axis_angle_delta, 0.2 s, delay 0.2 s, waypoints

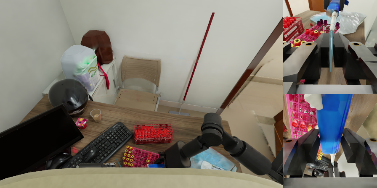R 302 -84 159, -2 40 -91, -100 -4 0, 32. L 285 78 142, 15 -94 -31, -99 -16 2, 5. Base. Camera 120 -2 865, 68 0 -73, 0 -100 1

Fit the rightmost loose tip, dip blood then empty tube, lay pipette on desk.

right position: 0.2 -0.5 -0.2; rotation: -0.94 -0.06 -0.34 0.6; gripper: 0.0
left position: 0.0 0.0 0.0; rotation: 0.69 0.00 0.72 0.4; gripper: 2.4
